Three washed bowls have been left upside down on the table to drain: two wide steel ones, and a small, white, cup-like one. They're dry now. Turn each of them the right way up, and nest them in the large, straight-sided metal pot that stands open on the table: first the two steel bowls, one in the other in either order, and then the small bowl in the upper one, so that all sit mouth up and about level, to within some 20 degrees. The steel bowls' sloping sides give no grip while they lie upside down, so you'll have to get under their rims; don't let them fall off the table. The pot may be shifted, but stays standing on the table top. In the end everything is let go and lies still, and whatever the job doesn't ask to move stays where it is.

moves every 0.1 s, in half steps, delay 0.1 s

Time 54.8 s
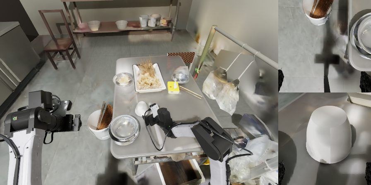C546 R510691382448542574583503556093 L417635326497589546600499509094

R501466514515504503500
R503470514513504504500
R502476512511504502500
R502482508507502503500
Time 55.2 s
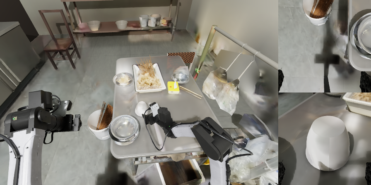C546 R510688383448538576583501556093 L417635326497589546600499509094

R503488506
R503492504
R502496502
hold
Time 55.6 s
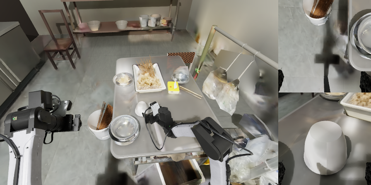C546 R510687384448537577583500555093 L417635326497589546600499509094

R498496498
R498496498
R498496498
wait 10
R483494526509500506500
R467492551519500513500
R455504572521498514500
R450530579519498513500
R454550576512498508500
